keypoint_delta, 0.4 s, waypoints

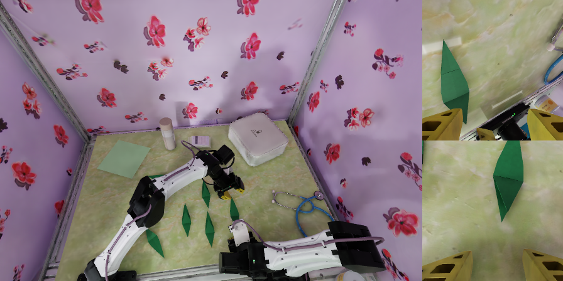R 112 867 233, -9 75 66, 94 -14 30, 38. L 106 822 392, 58 78 -24, 81 -56 17, 50. Camera 902, 0 77 64, 100 0 0

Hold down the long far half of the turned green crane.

R499508493506451549491467527 L509524500491510488478503481
